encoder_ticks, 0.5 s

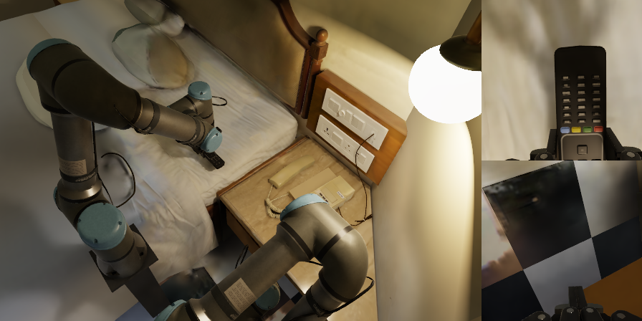R joints 88 -14 140 -235 -74 -159, 365 -60 32, 31 28 -91, 29 88 37, 0. L joints 96 -73 123 -139 -91 -85, 460 425 293, 0 0 -100, 100 1 0, 42. Camera 21 -315 1318, 39 48 -79, 77 -64 0
3046,1889,3646,-630,1202,236,0,3137,1222,3443,467,1009,1082,42

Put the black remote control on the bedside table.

2965,1834,3684,-501,1240,255,0,2925,1180,3502,443,1006,871,1
